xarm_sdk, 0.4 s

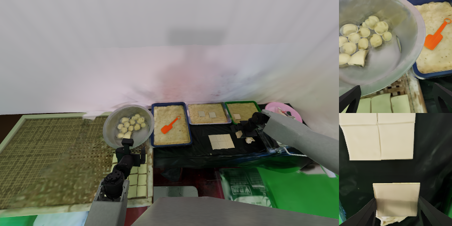R 471 -437 70, 2 0 -100, 100 5 2, 51. L 340 226 188, 78 -7 -62, -9 -100 0, 89. Base. Head 0 56. Camera 160 59 785, 55 -2 -83, -1 -100 2
right.set_servo_cartesian([471.1, -436.8, 70.2, 179.1, 0.0, 92.7])
right.set_gripper_position(479)
left.set_servo_cartesian([340.0, 225.6, 188.4, 179.6, -52.0, -4.8])
left.set_gripper_position(844)
base.move(0.0, 0.0, 0.0)
head.move(0.0, 55.5)

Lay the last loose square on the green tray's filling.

right.set_servo_cartesian([469.3, -435.4, 70.7, 179.7, -0.1, 92.7])
right.set_gripper_position(461)
left.set_servo_cartesian([340.0, 225.6, 188.3, 179.5, -51.9, -4.8])
head.move(0.0, 55.6)
